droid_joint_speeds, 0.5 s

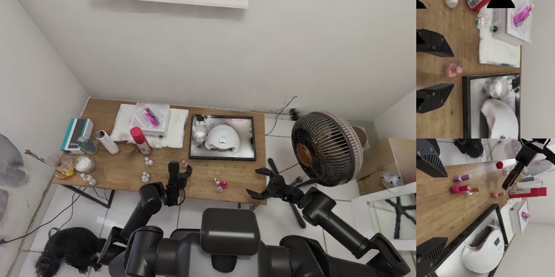R joints 38 -74 -8 -132 -46 13 23, 356 -156 115, 38 74 -55, 89 -45 0, 108. L joints 9 34 -4 -141 79 58 63, 413 195 95, 71 0 -71, 0 -100 0, 53. Camera 32 58 1183, 46 1 -89, 5 -100 2

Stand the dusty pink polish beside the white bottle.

[0.00, 0.00, 0.00, 0.00, 0.00, 0.00, 0.00, 0.00, -0.02, 0.00, 0.01, 0.02, 0.01, 0.01, 0.00, 0.50]
